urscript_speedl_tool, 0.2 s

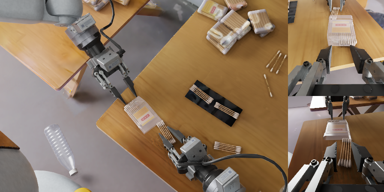R 56 959 294, -59 32 74, 78 2 62, 28. L -41 966 397, 56 49 -67, -77 0 -64, 36. Camera 974, 0 92 38, 100 0 0

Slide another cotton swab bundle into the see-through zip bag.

speedl(in_tool([0.011, 0.090, -0.149, 0.44, -0.46, -0.16]), a=5) # right
rq_move(166) # right
speedl(in_tool([0.000, 0.000, 0.000, 0.00, 0.00, 0.00]), a=5) # left
rq_move(161) # left
